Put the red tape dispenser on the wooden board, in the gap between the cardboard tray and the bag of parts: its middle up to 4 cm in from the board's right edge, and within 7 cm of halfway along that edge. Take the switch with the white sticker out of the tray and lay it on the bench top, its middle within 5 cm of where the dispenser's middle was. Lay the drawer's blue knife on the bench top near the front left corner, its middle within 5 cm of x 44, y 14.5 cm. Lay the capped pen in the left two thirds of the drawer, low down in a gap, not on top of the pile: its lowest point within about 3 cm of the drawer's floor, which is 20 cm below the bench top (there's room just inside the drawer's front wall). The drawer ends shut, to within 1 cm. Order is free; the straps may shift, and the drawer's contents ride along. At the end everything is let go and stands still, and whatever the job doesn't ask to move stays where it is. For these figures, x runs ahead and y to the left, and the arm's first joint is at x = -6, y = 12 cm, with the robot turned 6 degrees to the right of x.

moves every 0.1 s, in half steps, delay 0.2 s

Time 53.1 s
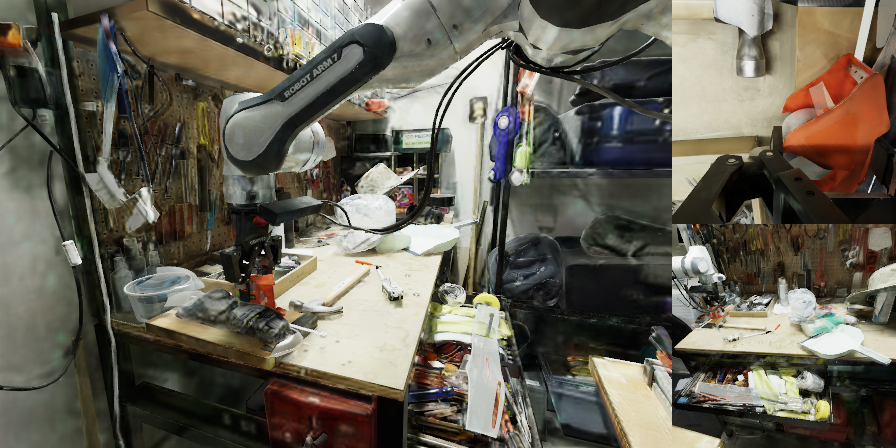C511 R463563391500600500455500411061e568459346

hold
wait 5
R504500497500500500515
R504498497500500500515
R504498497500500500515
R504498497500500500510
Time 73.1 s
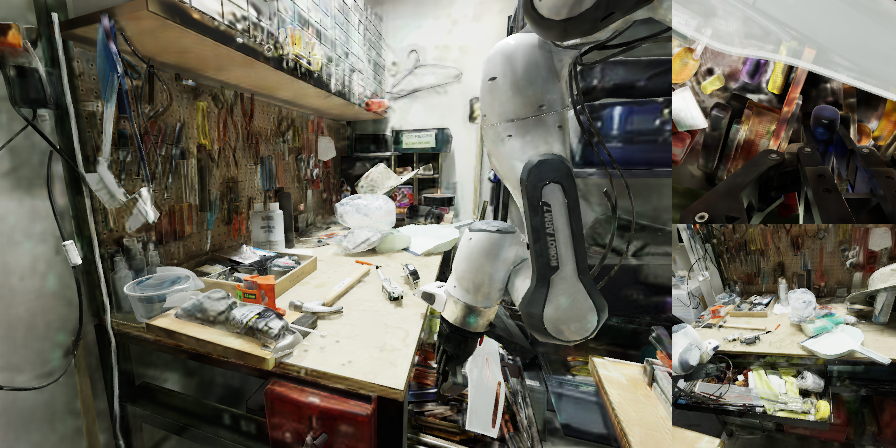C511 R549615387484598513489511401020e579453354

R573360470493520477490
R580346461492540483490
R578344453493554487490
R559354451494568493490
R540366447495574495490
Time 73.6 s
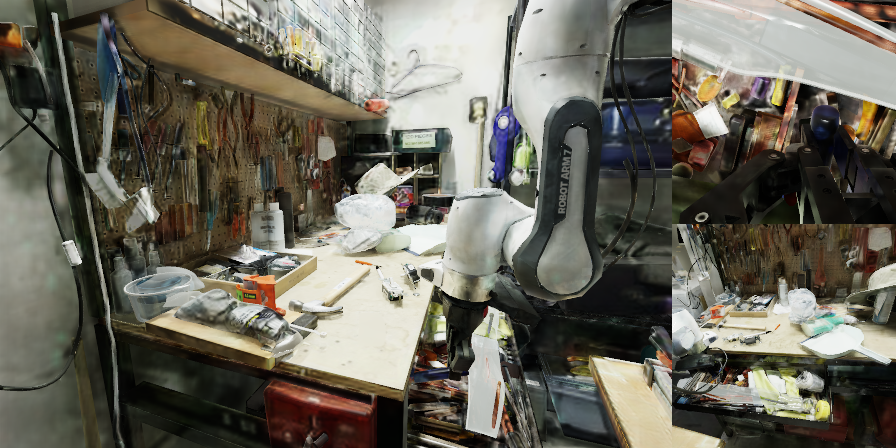C511 R556600386498599510479509403019e594438348

R524390450495566497490
R519410455496556499490
R515442464496538501490
R514468470496522501490
R511484473496512501490
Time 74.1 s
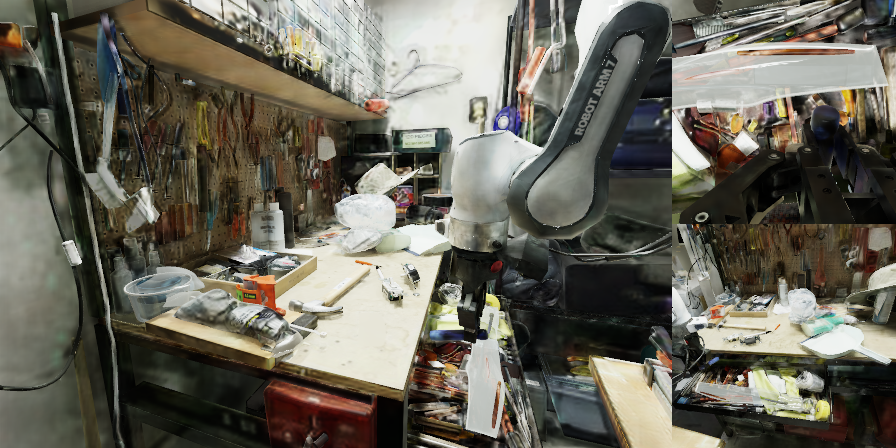C511 R561580382504600508444509418019e613426332

R509494474496506499490
R505494476496504499490
R503494477
R502492481
R501492487
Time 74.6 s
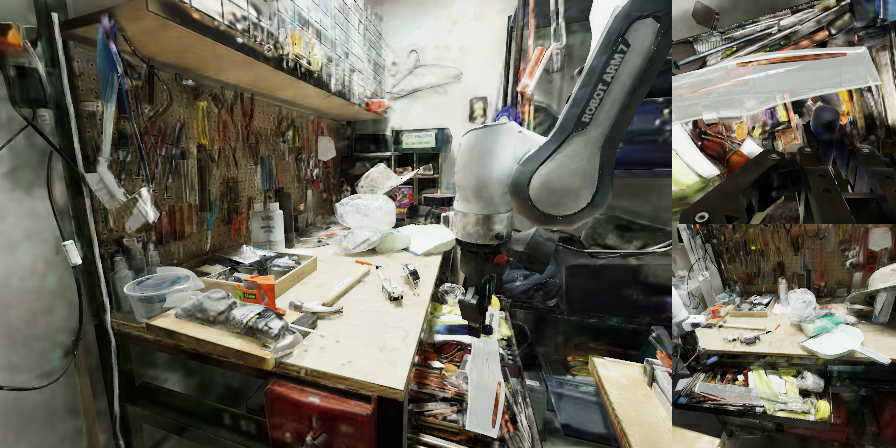C511 R562578380505600507438508422019e617425329

R503494493
hold
hold
hold
R501502504
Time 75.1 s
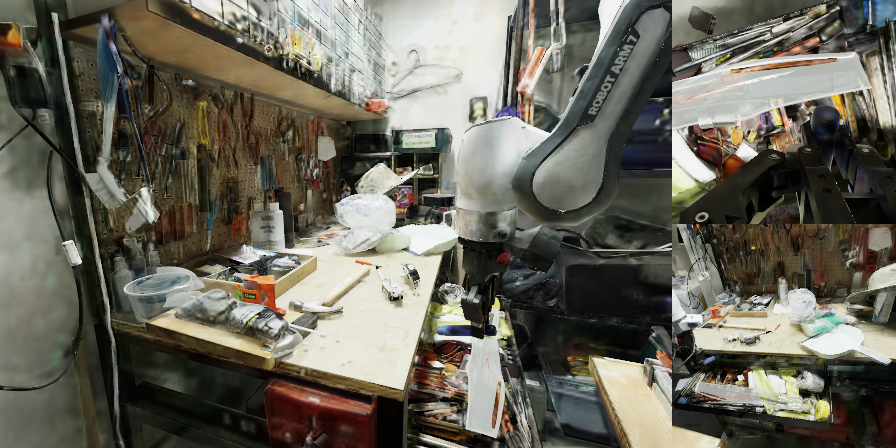C511 R562577378505600506438508422019e618424327

R501502504
R499502504
R499502504
R499502504
R499502504
R499502504
R498502502
hold
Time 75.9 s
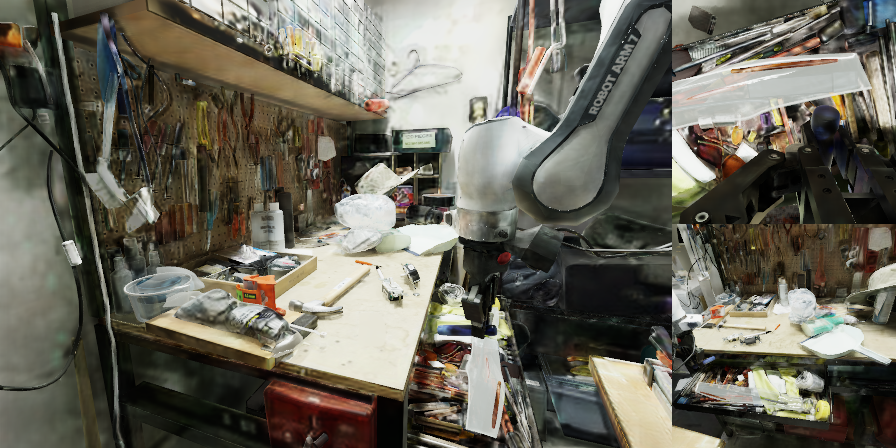C511 R563577378505600506438508422019e619424327

hold
R478474484504510501490
R460446467510518500490
R425418442517530503490
R398398425523538503490
R375406420531540512490
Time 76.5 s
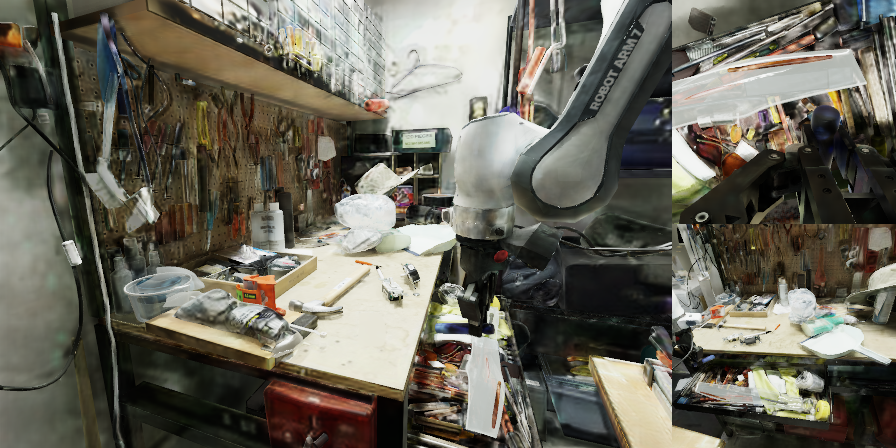C511 R559574376505600507435509425019e619424325

R364422424534538517490
R355454434537536523490
R351478441536534523490
R355514451529530522490
R360544458523526520490
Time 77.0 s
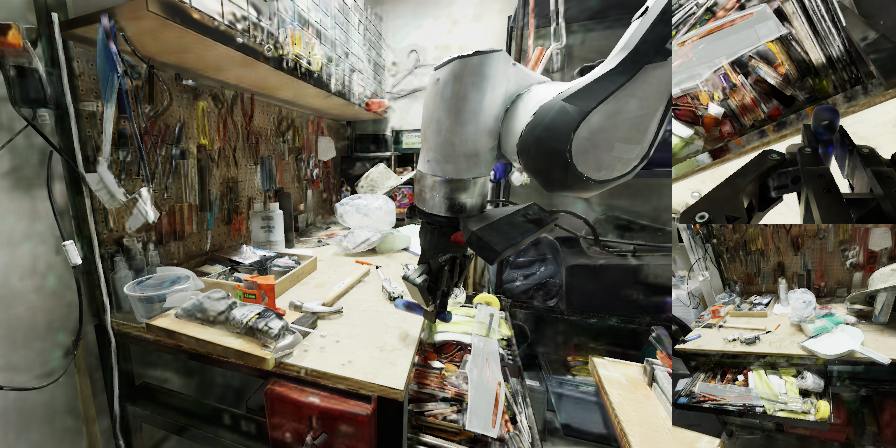C511 R535559361499597524419513443019e621423316

R394568473511518512490
R423582484504512507490
R452576494499508504490
R469566498498506502490
R479544496
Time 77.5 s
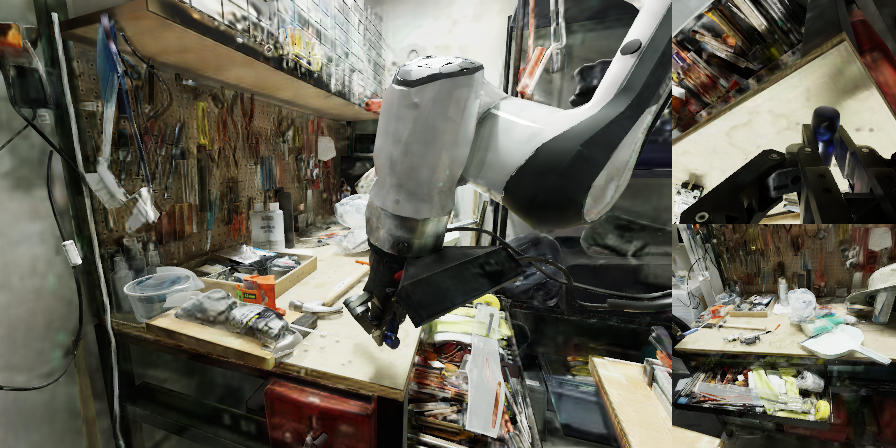C511 R516565354494593537412512454019e607426323

R485524497
R487512497
R489506498
R491504498
R493506497
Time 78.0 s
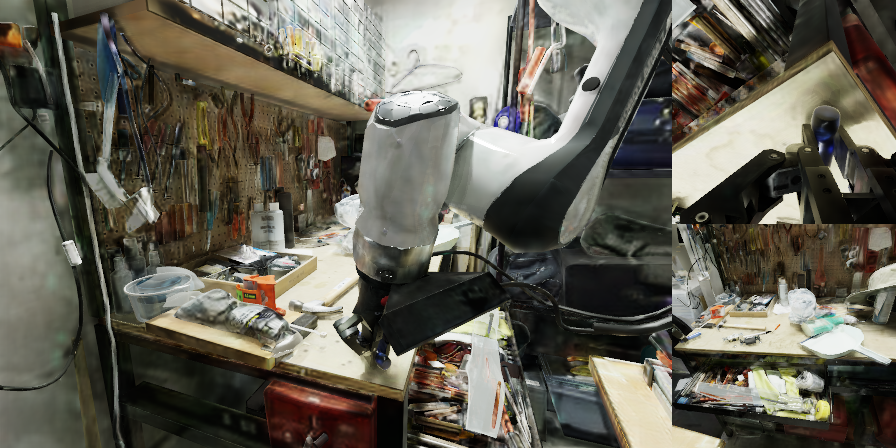C511 R514571354495593536411512455019e600429329

R495506495
R497506495
R497502495
R497500496
hold
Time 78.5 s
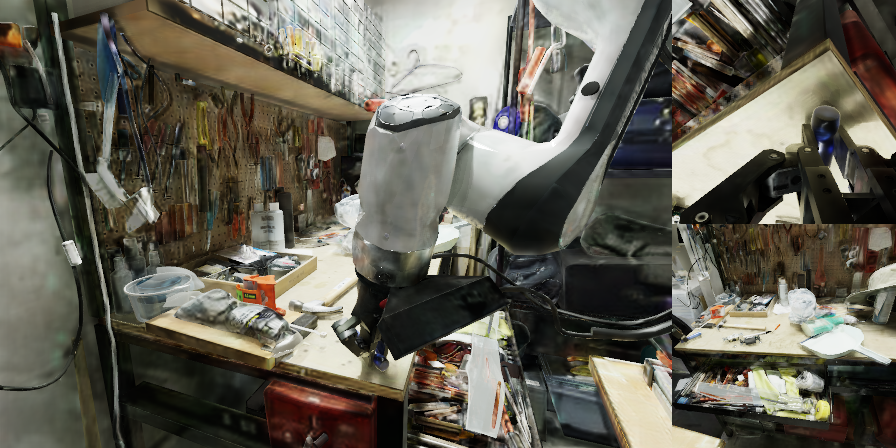C511 R513572354494593537411512456019e600429330

hold
hold
hold
hold
hold
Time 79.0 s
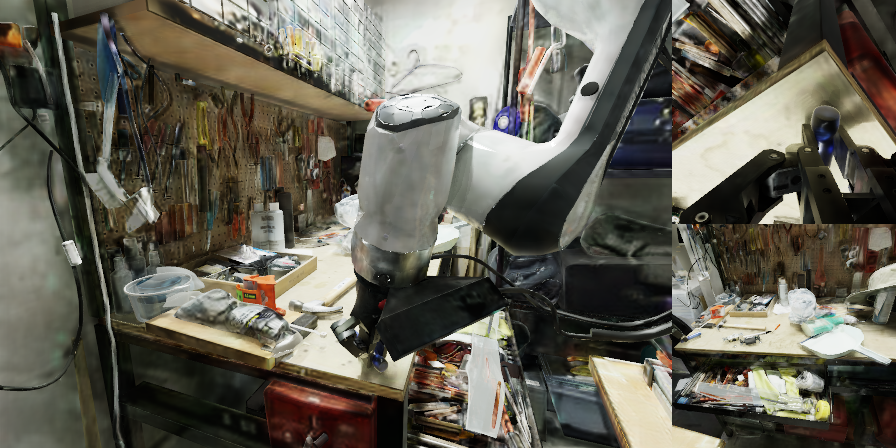C511 R513572354494593537411511456019e599429330

R502500498500500500522
R502498498500500500522
R502498500500500500522
R502498500500500500514
R503462504500500500506
R502426508
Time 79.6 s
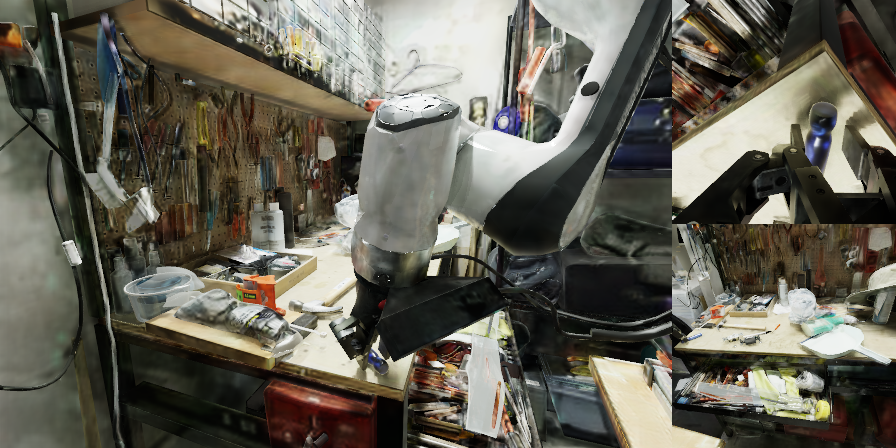C511 R513572353494593537411511456039e600429329

R509402545494504501500
R522388583488508501500
R537406625484514499500
R545430648480516500500
R547454656475518499500
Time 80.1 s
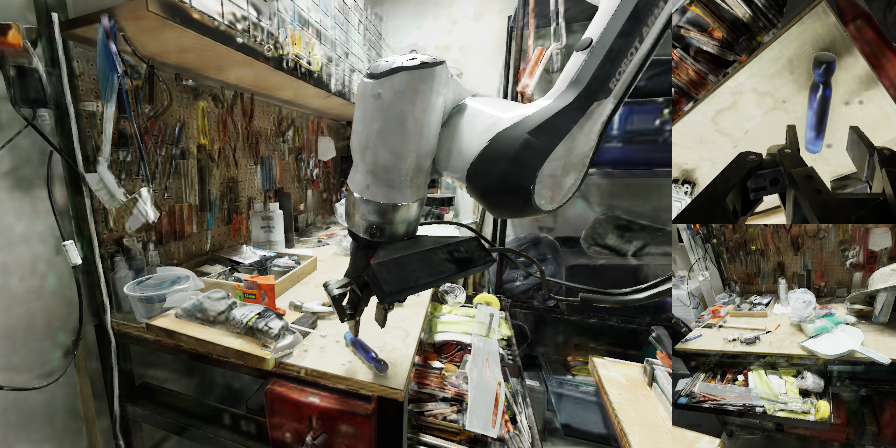C511 R512560360493594532409508459042e606426326

R541468655473518499500
R532478653471518500500
R526486652471518500500
R522498651473520498500
R518508654475520497500
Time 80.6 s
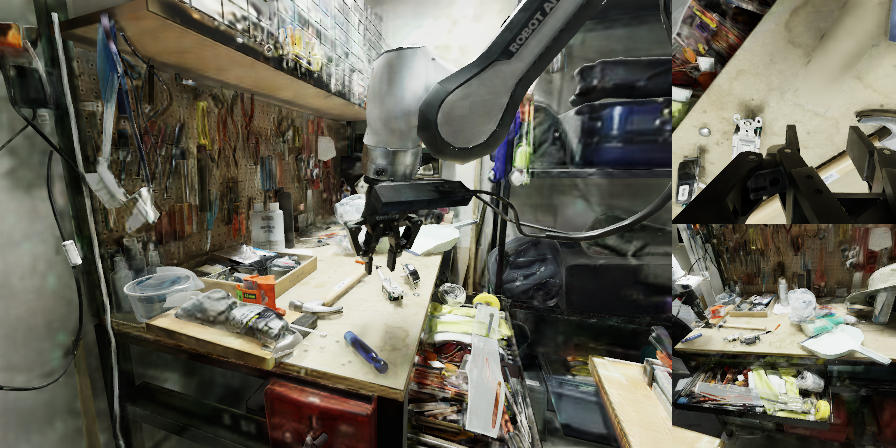C511 R520550391495598521404501471042e611426328

R514518656477520497500
R511524657477522497500
R510528653477522497500
R507530648477520497500
R501528622479516498500
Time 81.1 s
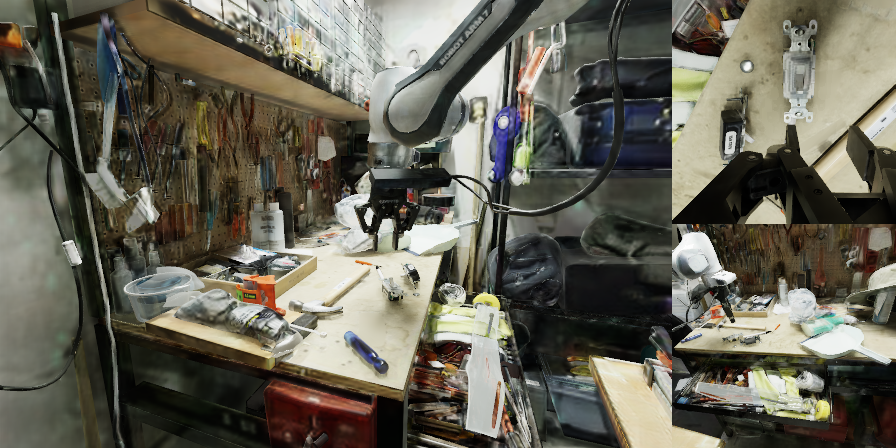C511 R527549421498599511401500486042e606430342

R496524599484512499500
R490518559486506501500
R485512528490502500500
R487508507492500500500
R489504496492498500500
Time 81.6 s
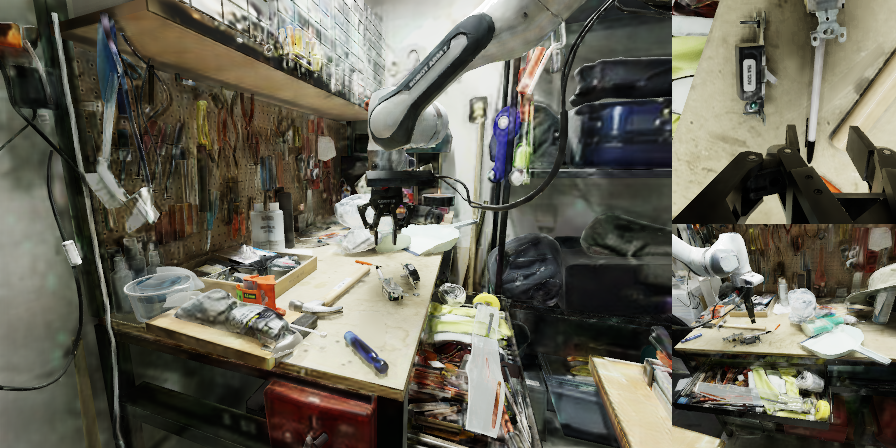C511 R530553442500600504400500496041e601438355

R492504493492498500500
R492504491492498500500
R493506495
R496506499
R498504500
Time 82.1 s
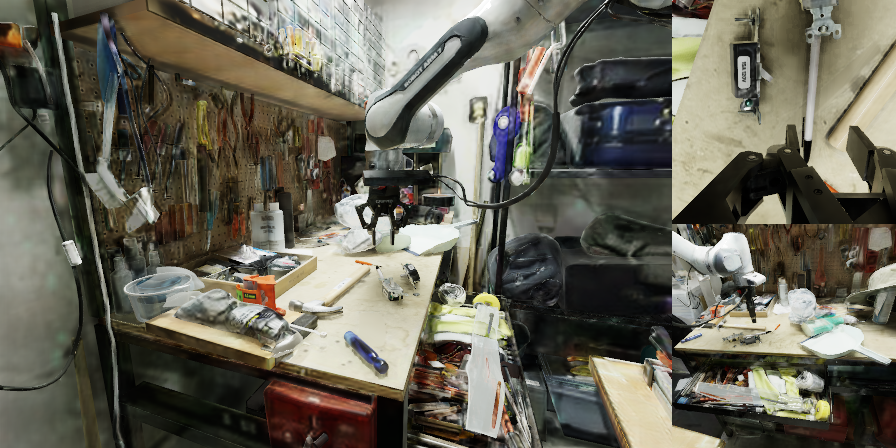C511 R529553442500600501400500496041e600440357

hold
hold
hold
hold
R502514500502500500482
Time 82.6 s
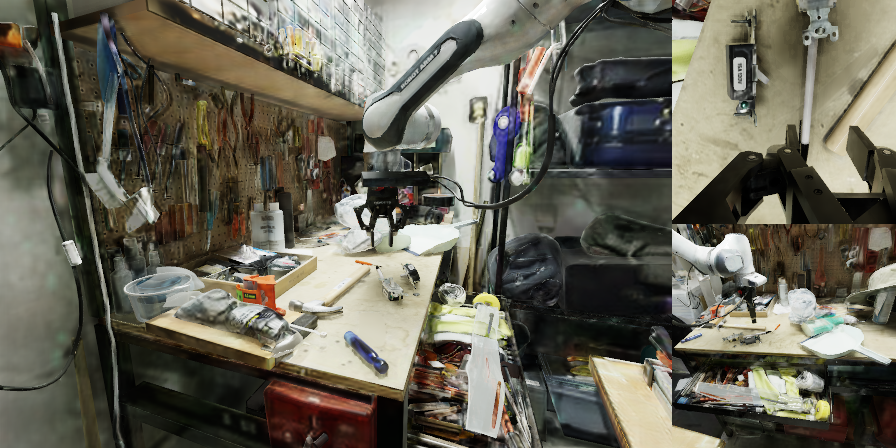C511 R528554442500600500400500495041e599441358

R502532500500502500482
R502548500502502502485
R500558502502502502495
R499562504
R496562503
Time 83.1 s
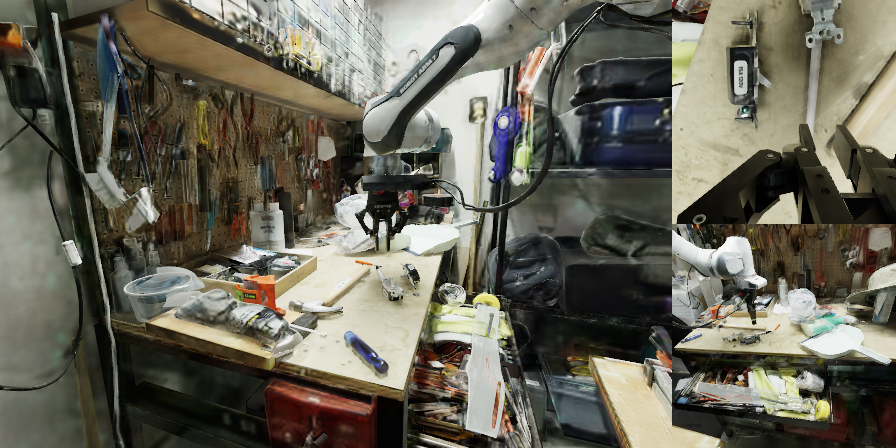C511 R529557442501600499400501496023e598442359

R496562503505504503500
R498560502505504503500
R498558502505506503500
R498556502505506503500
R498540502505506503500
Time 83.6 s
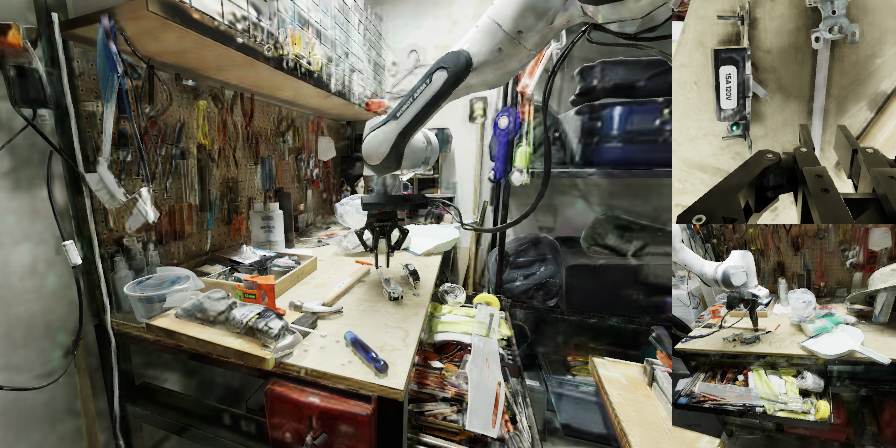C511 R528568442501600498400501496024e596446363

R498524500505506503500
R496510501505504503500
R496502501507504503500
R496500501507504503500
R496500501507504503500
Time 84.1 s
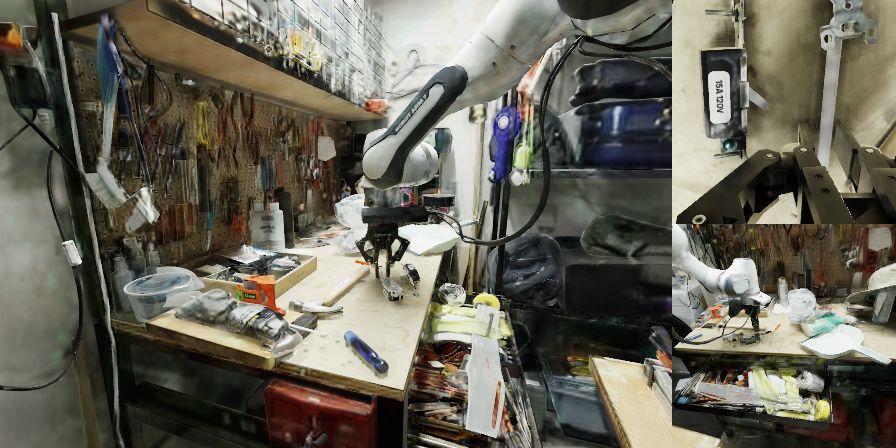C511 R529574442501600497400501496024e594448365

R500500498504504501500
R505500495
R507500496
R507500496
R507500496
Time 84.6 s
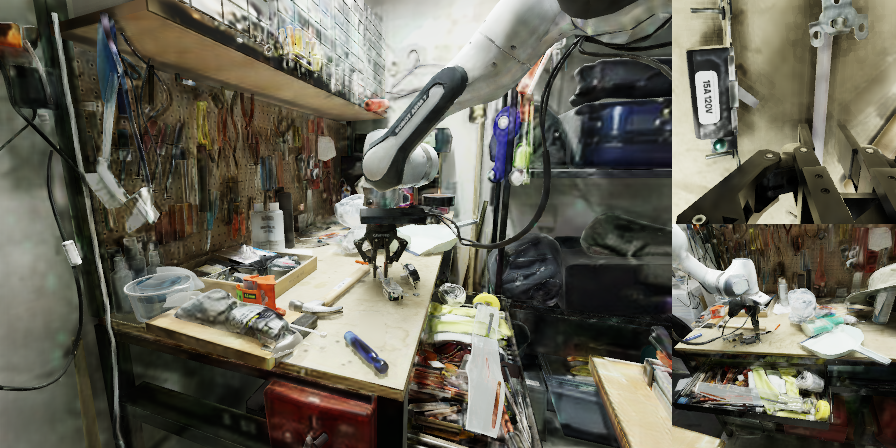C511 R527574443499600500400499498024e594448364

R507500496
R505500497
hold
hold
hold
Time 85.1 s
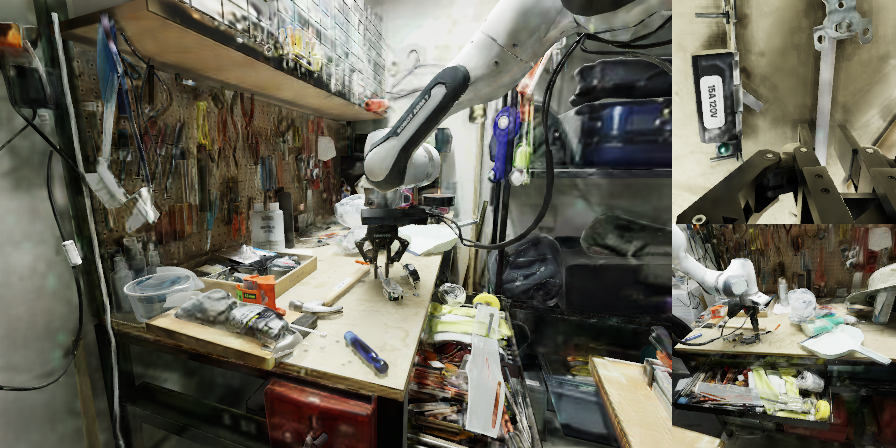C511 R528574442500600500400500498024e595447364

hold
hold
R500500500500500500476
R500500500500500500476
R500500498500500500479
R498500498500500500488
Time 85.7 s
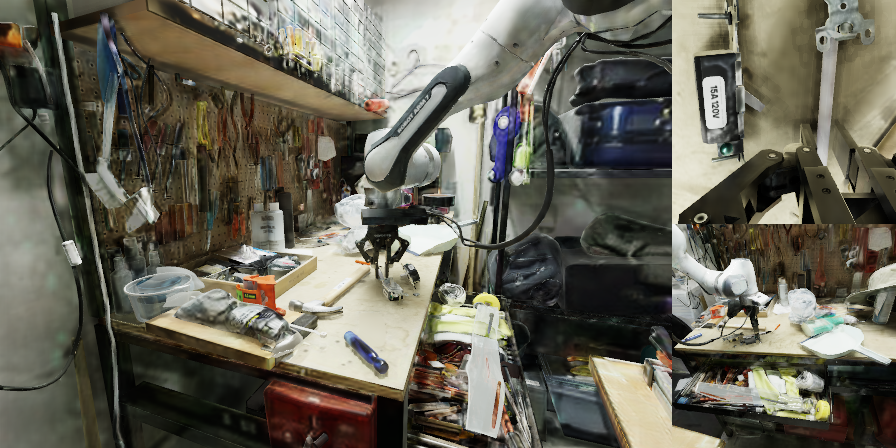C511 R528574442500600500400500498016e595447364

R498500498500500500492
R497500496500500500492
R497494505506500501492
R497488513513500501492
R499482525515500501492
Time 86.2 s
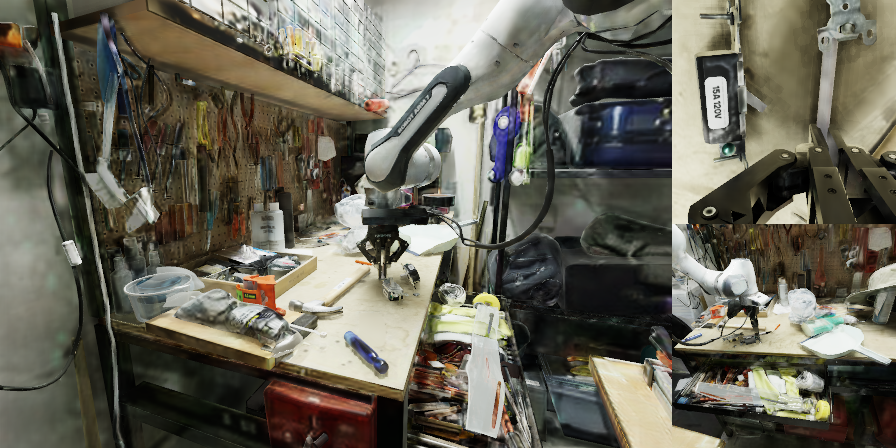C511 R529574442500600501400500498008e595447364

R501480533516500501492
R503470536513502501492
R505464536511502502492
R505430525502504502492
R504400518498508500492
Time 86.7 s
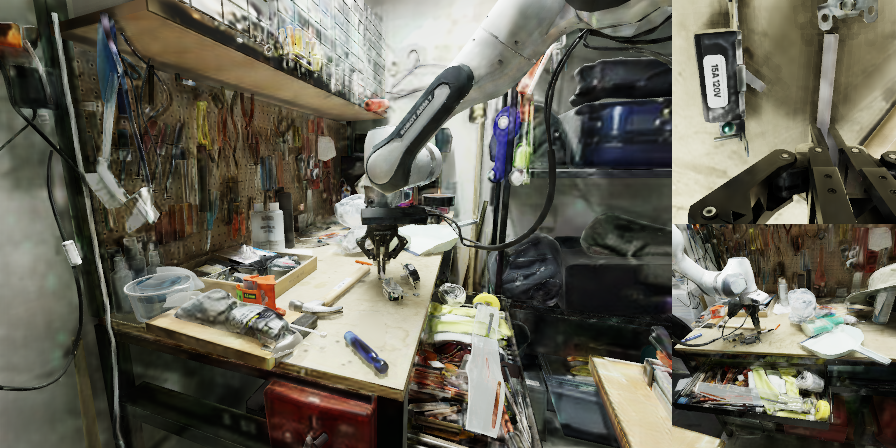C511 R529572446500600507400501499008e595446362

R533398475492516502492
R564408433488522502492
R594444394486524503492
R617474367486526503492
R628492352488526502492
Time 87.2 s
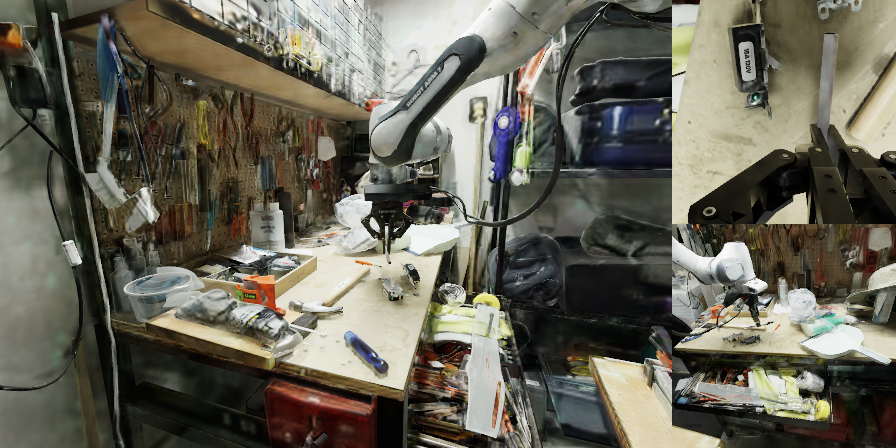C511 R533558445501600507400500506008e600440356

R630500350491526506492
R628500352493526508492
R627500355495526507492
R622514362496528509492
R617526367496528509492
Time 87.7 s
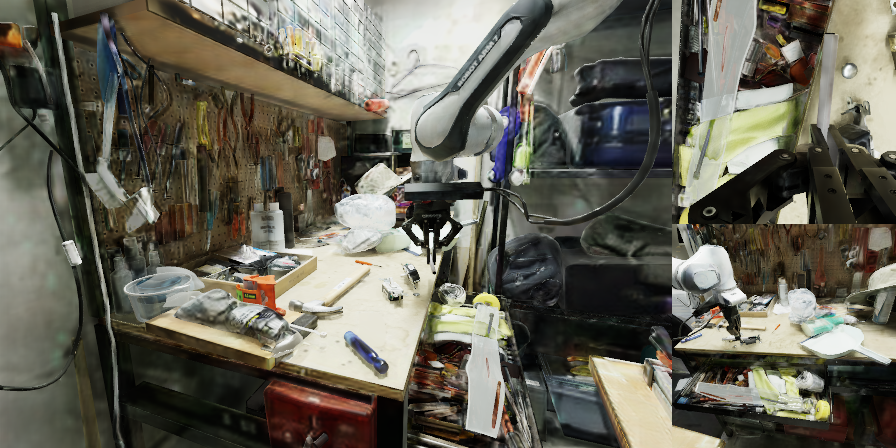C511 R556559420503600499402503521008e612428340

R608556381500524508492
R601578395501518506492
R582606415503512505492
R570626434503508505492
R552640456505506505492
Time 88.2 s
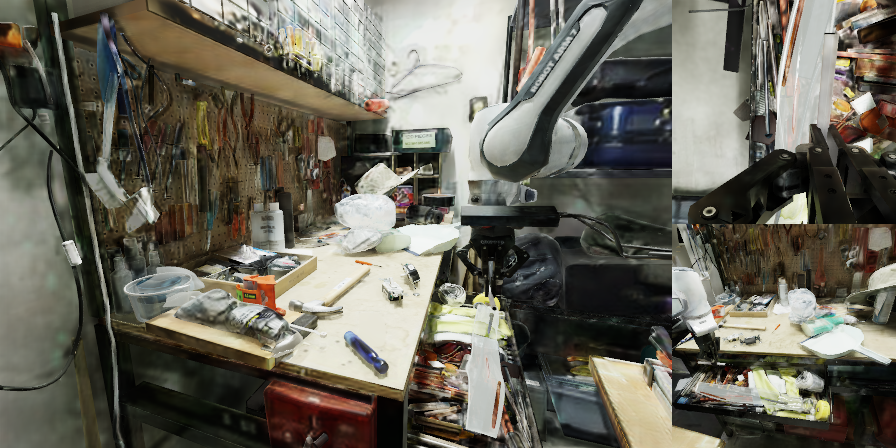C511 R577570396502600496406503534008e621424329

R544650474
R533634491
R525618503
R511578514
R501546522
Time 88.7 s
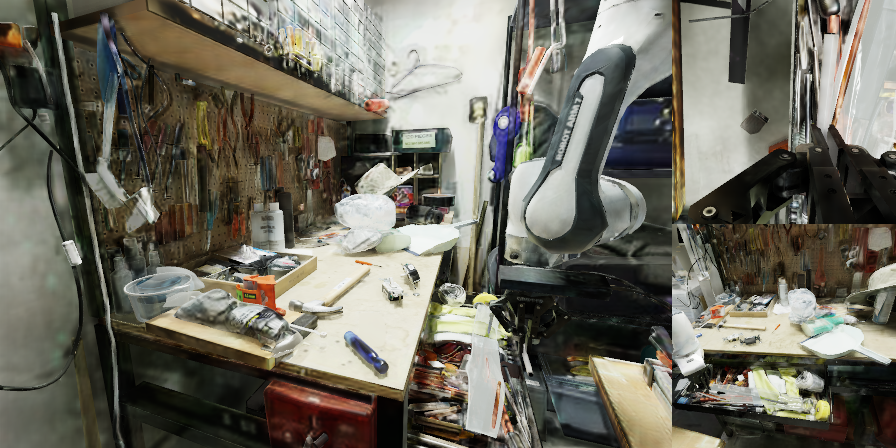C511 R588594384500600498407501537008e613428341

R492520528
R490506531
R490502529
R493500526
R494502522
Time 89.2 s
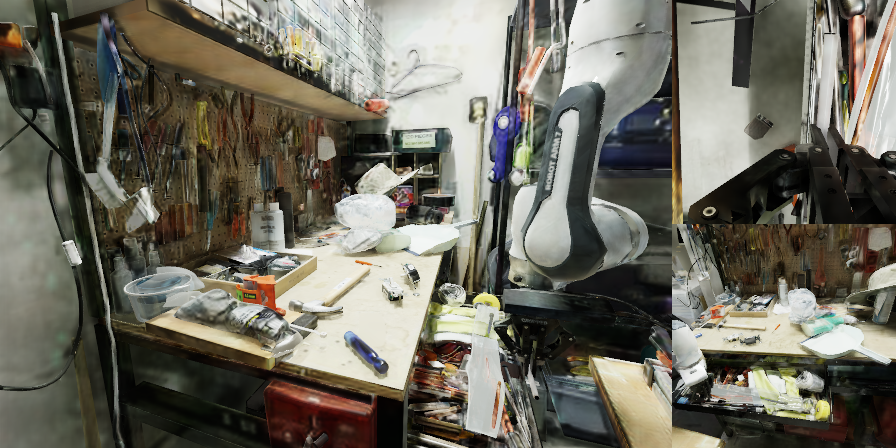C511 R589601383501600497407502537008e608434351

R497504513
R499504506
hold
hold
hold
